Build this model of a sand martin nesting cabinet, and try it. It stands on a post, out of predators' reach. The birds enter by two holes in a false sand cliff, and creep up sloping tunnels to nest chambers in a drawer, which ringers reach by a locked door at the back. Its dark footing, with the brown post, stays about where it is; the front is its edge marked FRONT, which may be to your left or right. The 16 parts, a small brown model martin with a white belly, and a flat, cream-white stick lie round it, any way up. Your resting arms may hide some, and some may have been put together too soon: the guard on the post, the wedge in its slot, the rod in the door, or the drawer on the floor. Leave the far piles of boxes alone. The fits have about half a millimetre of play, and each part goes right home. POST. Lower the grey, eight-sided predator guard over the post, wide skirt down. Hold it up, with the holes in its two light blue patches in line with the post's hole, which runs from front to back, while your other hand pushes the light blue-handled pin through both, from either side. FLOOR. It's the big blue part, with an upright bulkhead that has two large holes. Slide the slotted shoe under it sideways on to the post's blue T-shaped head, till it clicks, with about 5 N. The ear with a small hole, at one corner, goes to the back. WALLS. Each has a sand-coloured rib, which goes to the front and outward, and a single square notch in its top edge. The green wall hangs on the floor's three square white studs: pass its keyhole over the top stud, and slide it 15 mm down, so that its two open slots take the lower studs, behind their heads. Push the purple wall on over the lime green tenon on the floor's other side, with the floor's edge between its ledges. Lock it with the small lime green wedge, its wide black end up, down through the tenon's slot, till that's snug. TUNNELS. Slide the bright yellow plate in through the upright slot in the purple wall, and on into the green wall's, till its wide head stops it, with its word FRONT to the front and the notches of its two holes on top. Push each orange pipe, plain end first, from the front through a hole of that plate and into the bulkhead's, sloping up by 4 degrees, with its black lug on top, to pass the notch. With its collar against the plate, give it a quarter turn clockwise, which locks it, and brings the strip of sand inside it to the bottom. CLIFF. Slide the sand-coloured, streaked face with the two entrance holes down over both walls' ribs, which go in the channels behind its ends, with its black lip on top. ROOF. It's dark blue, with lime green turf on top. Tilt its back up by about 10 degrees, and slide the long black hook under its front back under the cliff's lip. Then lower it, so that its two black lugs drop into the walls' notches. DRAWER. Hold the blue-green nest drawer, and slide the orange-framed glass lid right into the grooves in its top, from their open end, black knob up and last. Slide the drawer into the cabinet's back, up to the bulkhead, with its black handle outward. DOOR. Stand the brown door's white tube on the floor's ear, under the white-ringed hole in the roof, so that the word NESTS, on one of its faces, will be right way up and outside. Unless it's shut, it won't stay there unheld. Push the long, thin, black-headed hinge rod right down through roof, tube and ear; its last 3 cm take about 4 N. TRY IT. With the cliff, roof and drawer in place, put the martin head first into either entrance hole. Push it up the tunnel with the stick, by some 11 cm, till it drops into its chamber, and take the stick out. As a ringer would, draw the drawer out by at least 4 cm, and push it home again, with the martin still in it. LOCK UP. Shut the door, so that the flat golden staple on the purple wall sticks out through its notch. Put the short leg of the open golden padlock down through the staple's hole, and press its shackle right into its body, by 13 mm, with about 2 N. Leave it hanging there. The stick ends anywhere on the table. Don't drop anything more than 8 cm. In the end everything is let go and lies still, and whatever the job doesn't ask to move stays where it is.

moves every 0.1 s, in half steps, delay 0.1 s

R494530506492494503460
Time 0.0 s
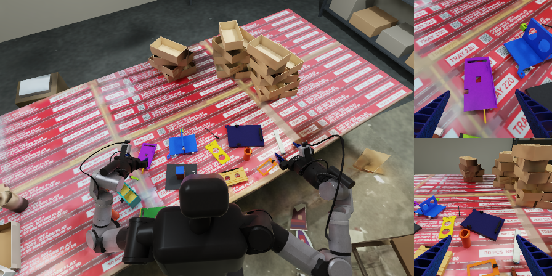C557 R582738392457527586589499545104e603740272 L403773405519559578597499477103e379774307

R487558509483490509460
R485570511481488511460
R491546507487492507460
R490546505487492507466
R483560507483488507482
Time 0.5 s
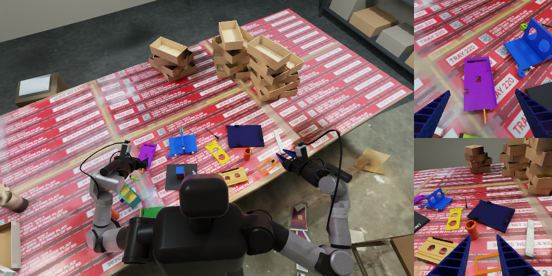C557 R579751394448534579585511551036e604740276 L403773405519559578597499477103e379774307

R481572507479488509495
R488546505487492507500
R486546499488492505500
R480560499482488505500
R476570496477486506500
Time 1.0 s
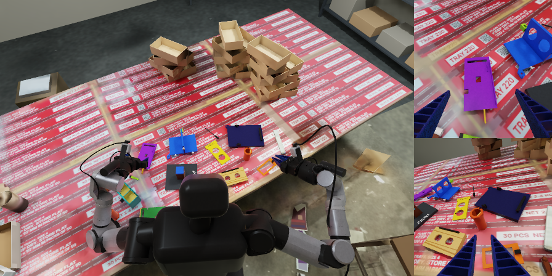C557 R574768394438542566578524557024e607739284 L403773405519559578597499477103e379774307

R488542499488492505500
R484542495486492503500
R474556492478486502500
R475558490478486502500
R473556490476486502500e505498548
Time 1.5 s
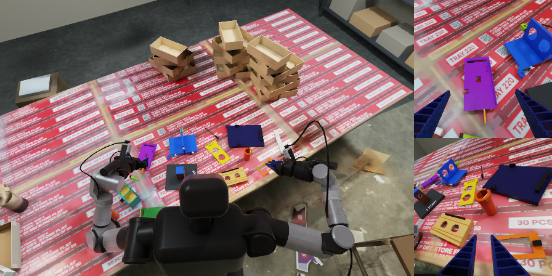C557 R569780393431549553572536560024e609737292 L403773405519559578597499477103e379774307

R463558485470482500500e506492563
R474534492480488499500
R470518494478490496500
R457516489468488496500
R441500486466488494500
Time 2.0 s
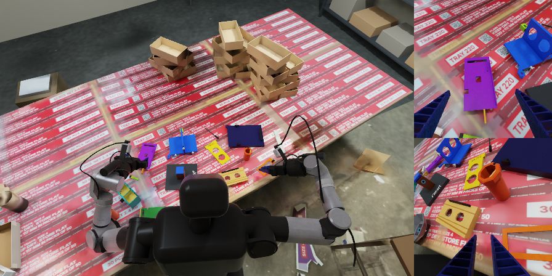C557 R559790390426561529564551557024e610733306 L403773405519559578597499477103e379774307

R437490484468490494500
R453488487480490495500
R455490483482492495500
R444490472476494496500
R438486470478492496500
